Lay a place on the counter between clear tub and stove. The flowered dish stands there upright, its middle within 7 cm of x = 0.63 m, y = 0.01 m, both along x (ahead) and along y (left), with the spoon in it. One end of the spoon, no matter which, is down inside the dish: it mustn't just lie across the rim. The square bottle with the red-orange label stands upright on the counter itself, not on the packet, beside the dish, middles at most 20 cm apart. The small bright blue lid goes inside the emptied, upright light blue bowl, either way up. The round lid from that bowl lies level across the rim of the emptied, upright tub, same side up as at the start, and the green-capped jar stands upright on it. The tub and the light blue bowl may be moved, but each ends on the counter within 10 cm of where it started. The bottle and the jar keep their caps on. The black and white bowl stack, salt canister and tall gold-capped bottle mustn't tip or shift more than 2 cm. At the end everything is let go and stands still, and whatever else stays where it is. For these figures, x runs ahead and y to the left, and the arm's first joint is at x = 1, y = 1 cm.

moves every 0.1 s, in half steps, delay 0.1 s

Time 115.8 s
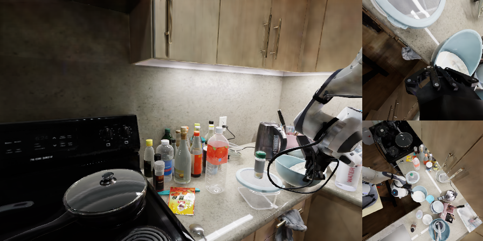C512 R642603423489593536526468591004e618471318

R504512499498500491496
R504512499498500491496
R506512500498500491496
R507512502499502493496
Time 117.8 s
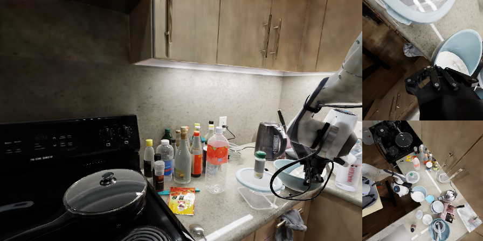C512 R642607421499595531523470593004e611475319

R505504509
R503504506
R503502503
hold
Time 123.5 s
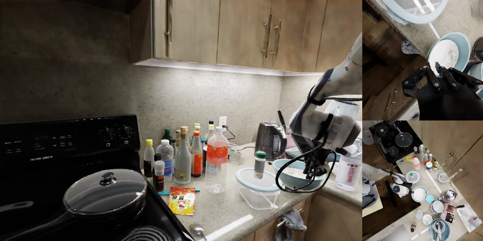C512 R644598424500595531515470594024e612471316

R537464493489446491500
R540470502489444491500
R539474507489442491500
R536476513489442491500
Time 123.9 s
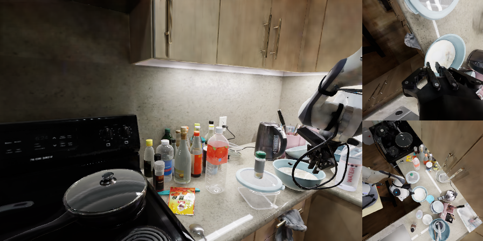C512 R650592424496596527490473596024e616468314

R533478516488442490500
R536484518488444490500
R536490521488444490500
R540498523486444488500
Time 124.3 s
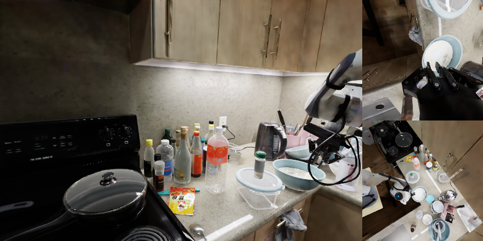C512 R655587426492597521463477590024e621469316

R543506526488442487500
R546512529486442485500
R545514532486442485500
R544518533486444485500
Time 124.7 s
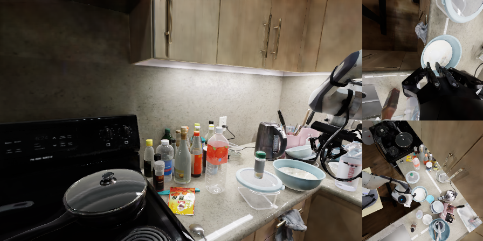C512 R660584429490598516439482577024e626471319

R545518534486444485500
R545522534486444485500
R542522534488448487500
R536522527489458488500
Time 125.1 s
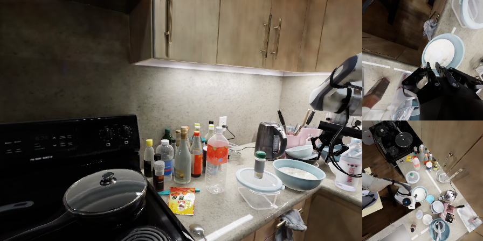C512 R665584434491599510420487558024e630477323

R530522524489464488500
R526522519491468490500
R523520519492472488500
R523520517492474488500
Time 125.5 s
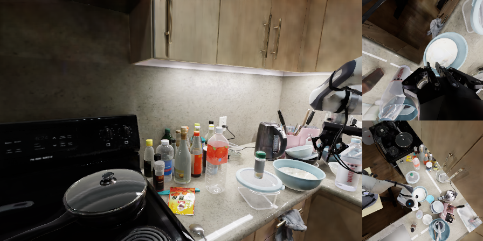C512 R669585437492599506411490544024e633482327

R518518511491480490500
R518518511491480490500
R519518509491478490500
R518518508492482491500
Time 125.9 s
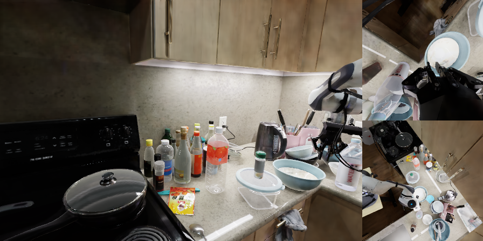C512 R671585439493600504407492535024e634485329

R514518506493486493500
R511518503493492493500
R508516500495494491500
R506516497495494491500
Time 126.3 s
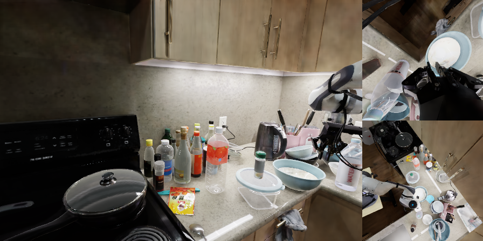C512 R672586440493600503405492531024e635487330

R504516496493496493500
R503514497495496494500
R503510500496498496500
R501506501
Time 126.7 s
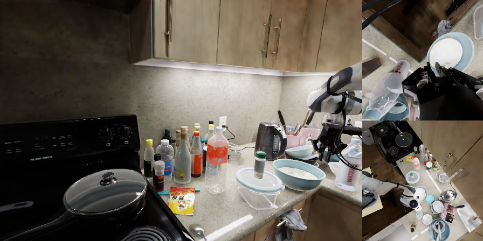C512 R673587440495600501404495529024e635489331

hold
hold
R500496497
R500496497
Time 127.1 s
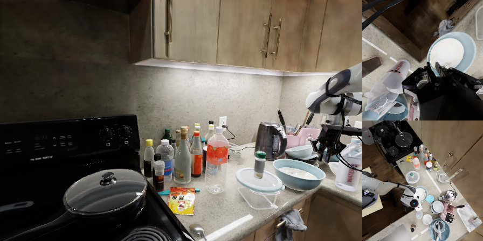C512 R673588440496600501404496528024e635490331

R500498497
R500498497
R500498497
hold
hold
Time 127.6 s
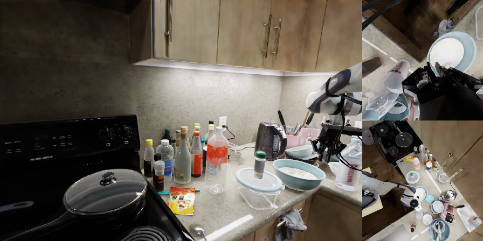C512 R673588440497600501404497528024e635490331

hold
R495500491501508501500
R489502485503516503500
R483504475506530503500
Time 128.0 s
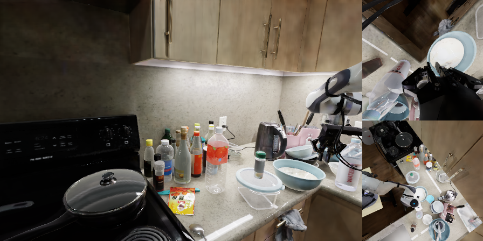C512 R673588440497600500405497530024e635489331

R474504466508540506500
R466502458512548508500
R461500452512552510500
R458500449512554510506
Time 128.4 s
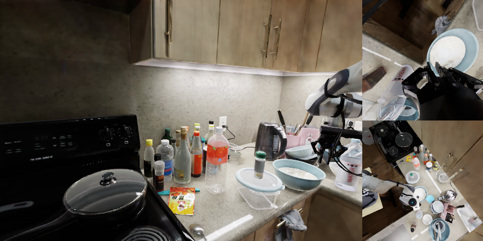C512 R671590437498600503412497548024e632486329

R458500446512554510506
R458500449514556509507
R458502449515556511500
R455502451515556511500
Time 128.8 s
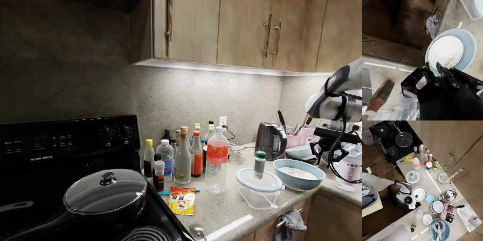C512 R666591432497600508428492569031e627479325

R457504453514556512500
R458504454512556510500
R458504457514556509500
R458504460514556509505
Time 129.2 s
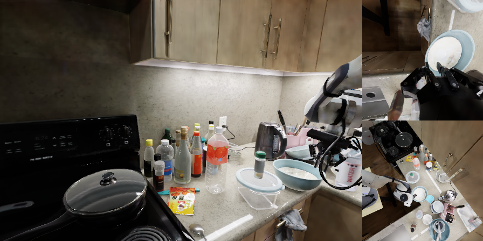C512 R661593428497599514450487586032e622475321

R456506461514556509505
R456506464514554509505
R462504467512550508500
R470500473511540506500
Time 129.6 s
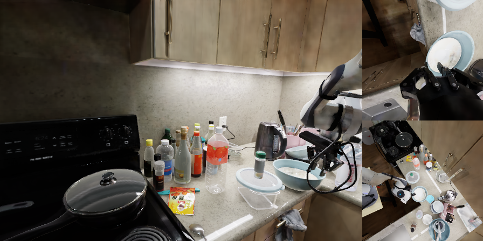C512 R654595424499598519475481595037e618472318

R475498476510534507500
R481498479510530507500
R485496481508528506500
R487496482508528506500
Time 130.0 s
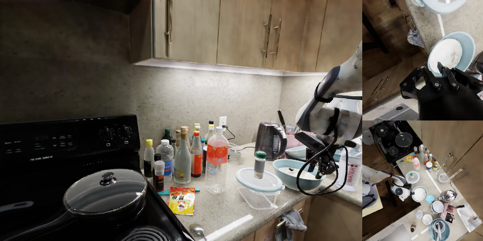C512 R650597422501598521491479597038e614471317

R488494484507520505500
R486494485507520505500
R486496485510520505500
R491494487508518503500
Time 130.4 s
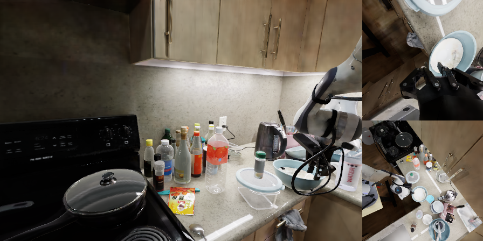C512 R648598421502597523501477597038e612471316

R493494487507512505500
R498492489506508503500
R502490490506504503500
R502490490506504503500
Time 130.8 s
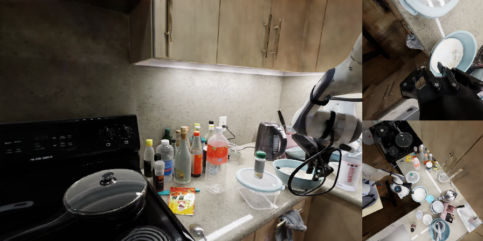C512 R647598421503597523506476597038e611471315

R500490492506504503500
R499490490
R497492494
R496494496
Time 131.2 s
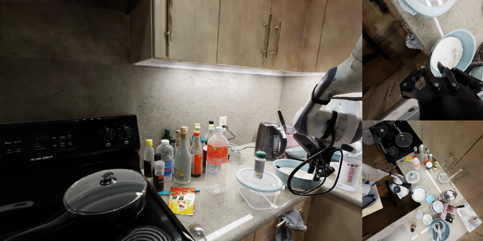C512 R648597420503597525509475596038e611470315

hold
hold
hold
R503504503
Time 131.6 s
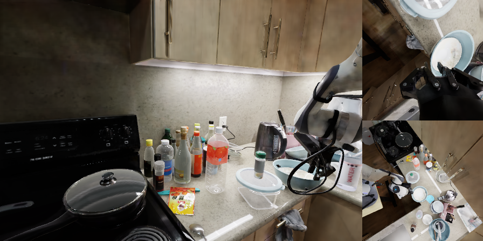C512 R647597419502597526509474596038e612469314

R501504504
R501504504
R501504504
R503504503
R503504503
R503502503
R501518507
R501532510
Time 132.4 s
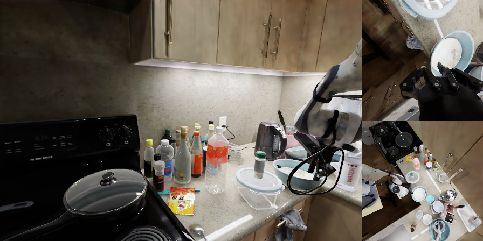C512 R647597419502597526508474596038e612469314

R502530511
R505536514
R505534517
R503532521
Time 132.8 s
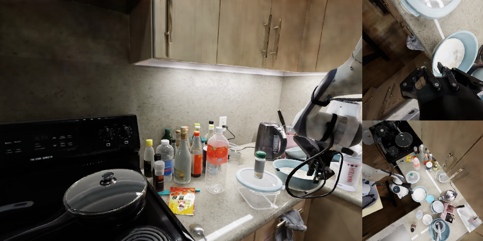C512 R646600419502597526508474596038e612471315

R505528520
R505526520
R505524520
R505524520
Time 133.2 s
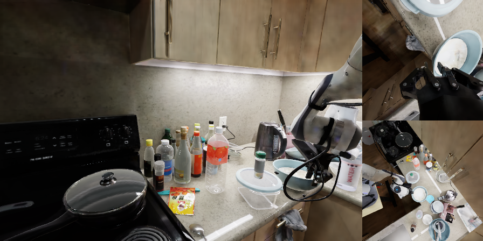C512 R646604420502597526508474596038e611473317

R503524519
R503522519
R504516516
R505512514
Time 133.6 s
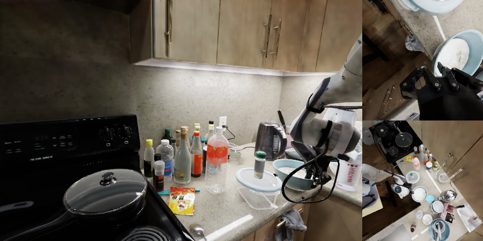C512 R646606421502597526508474596038e611475319

R504508513
R504506513
R504504513
R504504513
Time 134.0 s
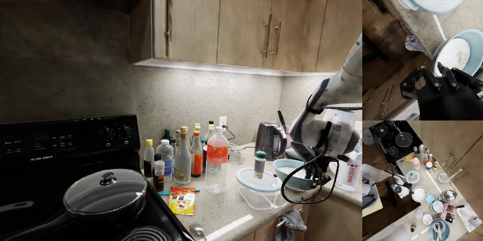C512 R646607421502597526508474596038e611475319

R504506510500500500462
R503506506500500500462
R500504503500500500464
R500502500500500500474
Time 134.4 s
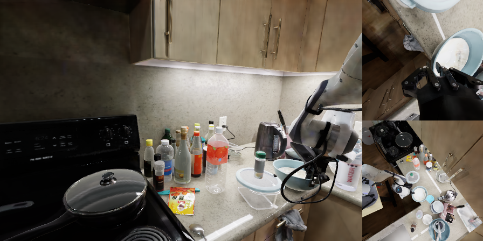C512 R647608423502597526508474596021e611476320

R497498500500500500484
R499498499500500500493
R499498499499500501495
R499498499499500501495
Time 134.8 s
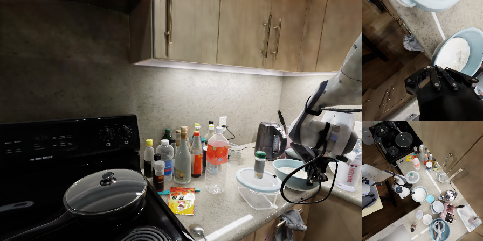C512 R647608423503597526508474596005e611477321

R499498499499500501495
hold
hold
hold
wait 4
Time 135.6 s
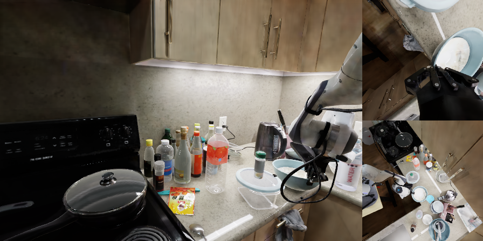C512 R647608423502597526508474596005e612477321

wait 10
R499474496
R500450494501500501495
R499408493503500503495
R500368492505500506495
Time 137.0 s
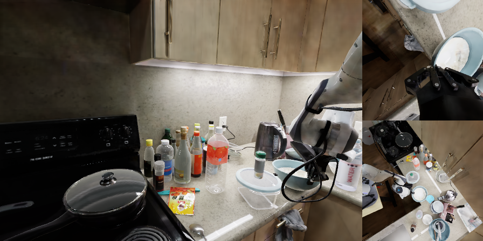C512 R647606422501597524507476597005e611475319

R498334489510502507495
R494316484511502512495
R491358484509502510495
R479364471508500512495
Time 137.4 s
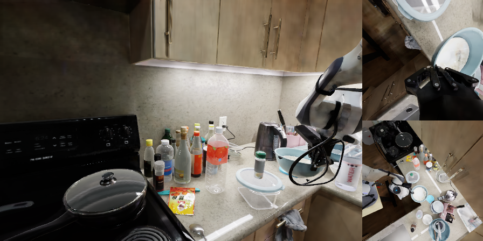C512 R647587422499597526507475596005e613466311

R469368461507498510495
R451364444507494513495
R435358432506490516495
R420360419506486519495
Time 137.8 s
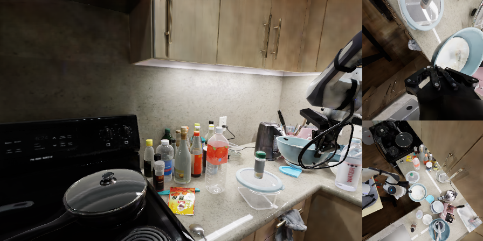C512 R644571417495597525505475597005e618457299

R412364410506484521495
R432398432506488519495
R436414439508490517495
R438428448508490514495
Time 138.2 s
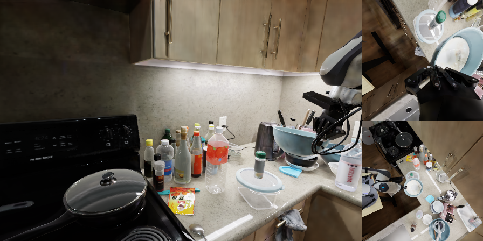C512 R634556406485596523499477597005e628448282

R433432448507490513495
R442442464508492512495
R433444466508492512495
R428448466508492512495
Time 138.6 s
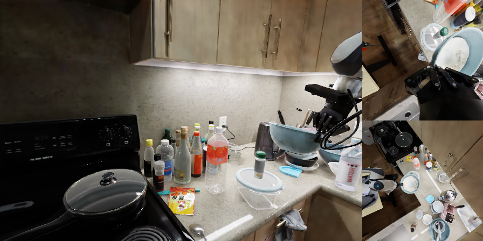C512 R626550397479596521494477597005e635446273

R418450461507490513495
R433456472508492512495
R432460470508492512495
R429466470507492510495
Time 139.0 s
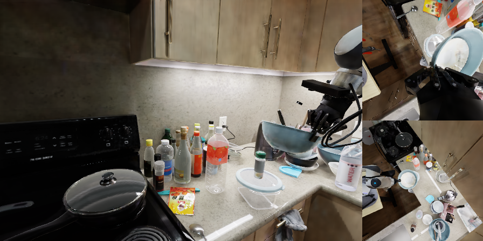C512 R615548391473595519489478597005e639445267

R416468465507490510495e520500460
R432468476507494510495
R429468476507494510495
R426468476507494513495
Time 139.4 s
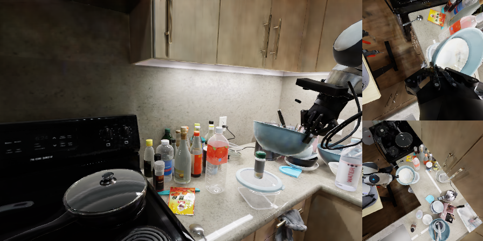C512 R605547385470594516483478596005e641445264

R415468470506494516495
R427468477505496514495
R423468476506496516495
R419468474506494516495
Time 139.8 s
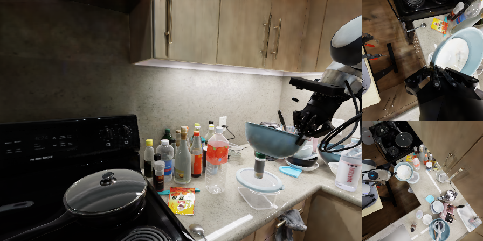C512 R596547379467593513478479595005e641445262

R409468469505494517495
R424468480506496516495
R422472480506496516495
R419476480505496517495
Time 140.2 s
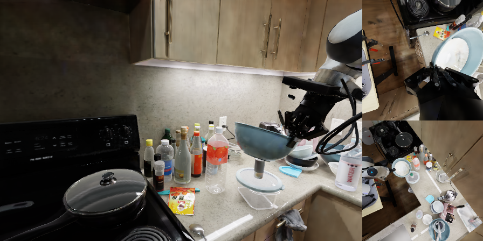C512 R585547373462592509473479594005e642445261

R409478475506494519495
R427478486506496516495
R427490489508494517495
R425500490508494520495
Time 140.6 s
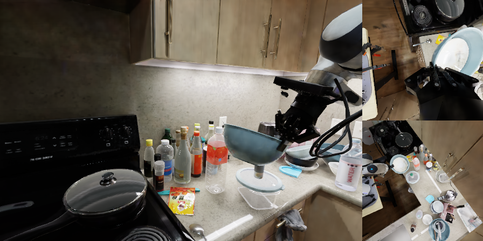C512 R574548367458591505470481593005e642445261

R418512488506494521495
R436510499508496517495
R440524506506498516495
R443536512505498517495
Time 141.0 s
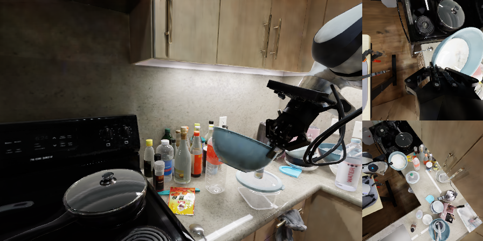C512 R564552361451587501466480592005e641445263

R437548512503498519495
R453540519507500513495
R454546521507500513495
R452550522505500514495
